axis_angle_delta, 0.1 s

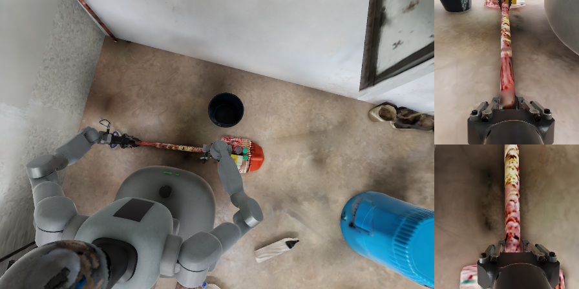R 363 -157 12, -3 17 -98, 99 15 0, 31. L 299 290 11, 10 -70 -71, -99 -14 0, 31. Camera 314 -207 1484, 7 2 -100, 25 -97 0

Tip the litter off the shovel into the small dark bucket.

right rotation: -0.12 0.70 -0.71 0.2; gripper: 0.0
left position: 0.0 0.0 0.0; gripper: 0.0
